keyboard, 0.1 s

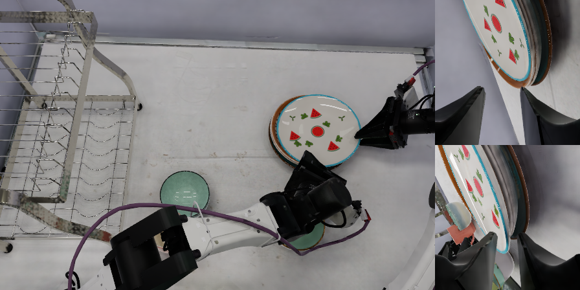R 366 836 427, -73 63 27, 59 78 -24, 25. L 209 800 339, 42 53 74, -28 85 -45, 40. Camera 908, 1 90 43, 100 -1 0

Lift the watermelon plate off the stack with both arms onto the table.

L> x1
